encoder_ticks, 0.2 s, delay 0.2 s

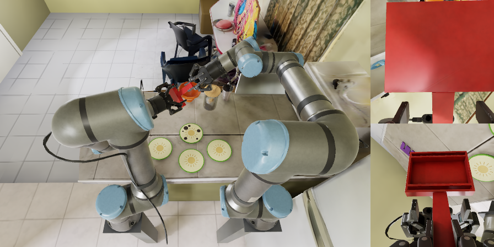R joints 87 -88 100 -86 -38 31, 464 16 343, -12 78 -62, -70 -51 -50, 25. L joints -73 -101 -145 48 23 -133, 468 52 300, 64 -76 -14, 71 51 50, 79. Camera -191 47 997, 57 -2 -82, -1 -100 1
3041,1042,3181,1071,1614,2404,25,1216,894,401,2589,2308,532,79

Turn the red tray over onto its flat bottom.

3041,1042,3181,1071,1614,2404,0,1229,912,392,2555,2297,560,88
